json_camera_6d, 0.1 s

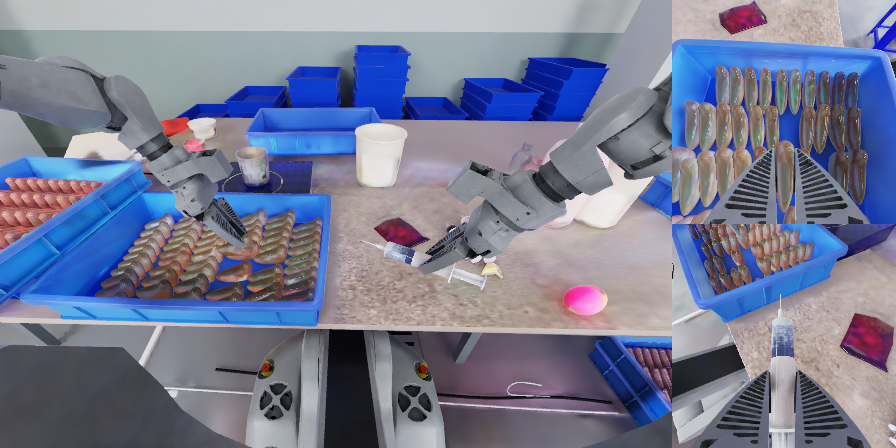R 187 75 547, -43 53 73, 51 -53 68, 32. L -228 33 649, 43 71 56, 3 61 -79, 23. Base. Camera 532, 0 -79 -62
{"right": {"position": [0.187, 0.075, 0.547], "rotation": [-0.747, -0.664, 0.039, 0.505, -0.528, 0.683], "gripper": 0.032}, "left": {"position": [-0.228, 0.033, 0.649], "rotation": [0.902, -0.360, -0.238, 0.035, 0.611, -0.791], "gripper": 0.023}, "base": [0.000, 0.000, 0.000]}

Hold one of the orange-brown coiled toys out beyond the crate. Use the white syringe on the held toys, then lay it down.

{"right": {"position": [0.187, 0.075, 0.547], "rotation": [-0.747, -0.664, 0.039, 0.505, -0.529, 0.682], "gripper": 0.000}, "left": {"position": [-0.231, 0.052, 0.661], "rotation": [0.904, -0.358, -0.233, 0.035, 0.607, -0.794], "gripper": 0.000}, "base": [0.000, 0.000, 0.000]}
